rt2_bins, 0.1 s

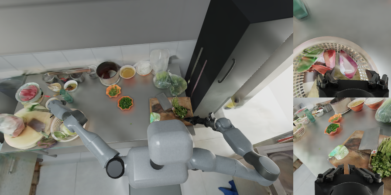R 350 -292 210, 42 71 -57, 62 -68 -39, 14. L 486 670 145, 13 -6 -99, -21 -98 3, 81. Camera -88 39 1430, 48 -2 -87, -9 -100 -2

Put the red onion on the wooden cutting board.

0 128 128 128 128 128 128 214 129 129 120 128 128 128 22
